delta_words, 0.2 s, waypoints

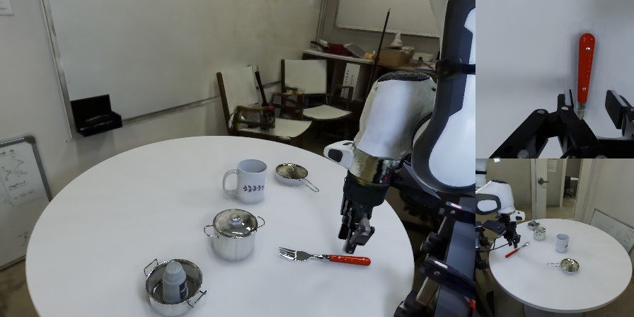R 245 433 484, -5 100 1, -9 0 -100, 40. Camera 488, 2 46 89, 100 -5 0

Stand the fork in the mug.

R right 4 up 3 tipaway 0 open 1
